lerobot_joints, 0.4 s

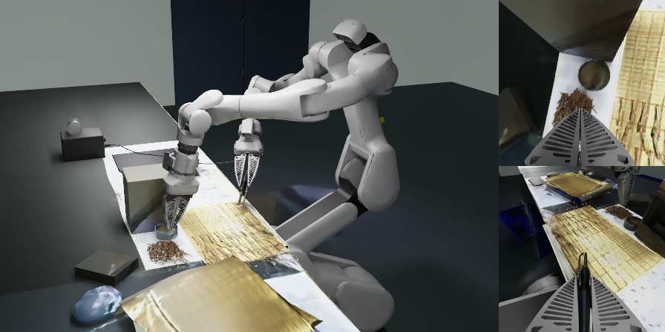R joints -89 -60 4 -151 44 -59 23, 352 -56 80, 34 63 -70, 88 -47 0, 22. L joints -14 34 93 -76 -18 50 -58, 662 165 72, 22 -9 -97, -96 -22 -19, 0. Camera 975 1683 816, -32 -88 -34, -94 35 0
{"right_j1.pos": -89.4, "right_j2.pos": -59.9, "right_j3.pos": 4.0, "right_j4.pos": -150.7, "right_j5.pos": 43.9, "right_j6.pos": -59.1, "right_j7.pos": 23.0, "right_grip.pos": 18, "left_j1.pos": -14.4, "left_j2.pos": 34.4, "left_j3.pos": 93.0, "left_j4.pos": -75.6, "left_j5.pos": -17.9, "left_j6.pos": 50.4, "left_j7.pos": -58.1, "left_grip.pos": 0}

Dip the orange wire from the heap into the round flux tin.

{"right_j1.pos": -89.4, "right_j2.pos": -59.9, "right_j3.pos": 4.0, "right_j4.pos": -150.7, "right_j5.pos": 43.9, "right_j6.pos": -59.1, "right_j7.pos": 23.0, "right_grip.pos": 0, "left_j1.pos": -14.1, "left_j2.pos": 36.3, "left_j3.pos": 92.9, "left_j4.pos": -77.0, "left_j5.pos": -17.4, "left_j6.pos": 48.2, "left_j7.pos": -57.4, "left_grip.pos": 11}
